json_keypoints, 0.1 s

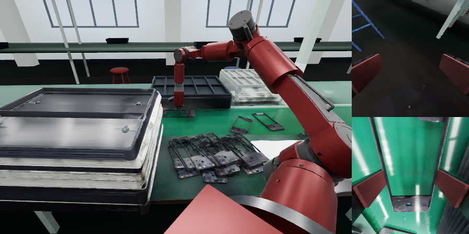R 582 -635 35, 0 0 -100, 66 -75 0, 77. L 575 406 -357, 75 -2 -66, -2 -100 1, 91. Base. Head -48 30. Camera 67 -39 457, 58 -64 -50, -74 -67 0
{"right": {"points": [581.7, -635.0, 155.0, 549.9, -598.5, 35.1, 613.3, -671.3, 35.0]}, "left": {"points": [484.4, 408.0, -278.0, 573.7, 350.3, -356.7, 575.7, 461.7, -357.2]}, "base": [0.0, 0.0, 0.000], "head": [-0.837, 0.523]}

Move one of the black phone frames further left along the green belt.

{"right": {"points": [582.7, -633.2, 155.0, 554.2, -601.2, 35.1, 611.1, -664.7, 34.9]}, "left": {"points": [484.5, 408.0, -278.0, 573.8, 350.4, -356.9, 575.8, 461.8, -357.3]}}
